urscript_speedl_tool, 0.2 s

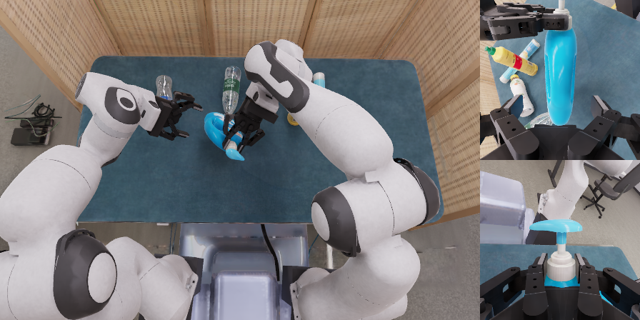R -13 892 339, -48 56 -68, -86 -43 26, 33. L -134 884 415, 71 70 5, -49 55 -68, 85. Camera 1156, 1 95 31, 100 -1 0

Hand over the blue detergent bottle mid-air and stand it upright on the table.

speedl(in_tool([0.000, 0.000, 0.000, 0.00, 0.00, 0.00]), a=5) # right
rq_move(255) # right
speedl(in_tool([0.000, 0.000, 0.000, 0.00, 0.00, 0.00]), a=5) # left
rq_move(0) # left
